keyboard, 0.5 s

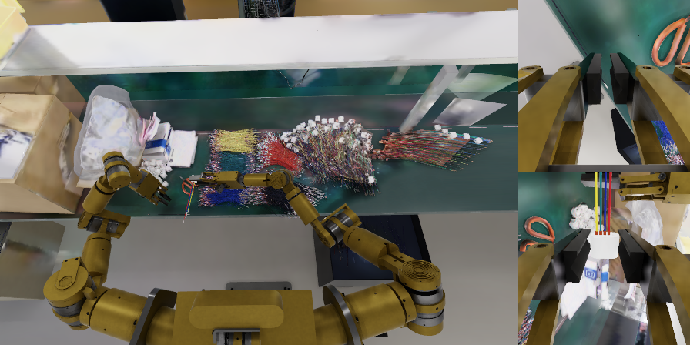R -292 1036 496, -91 37 18, -38 -93 2, 28. L -437 1122 440, 13 99 1, 48 -7 88, 9. Camera 1226, -2 89 46, 100 2 0

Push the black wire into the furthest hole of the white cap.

R> x28 L> a48 f36 s21 k1 q22 j6
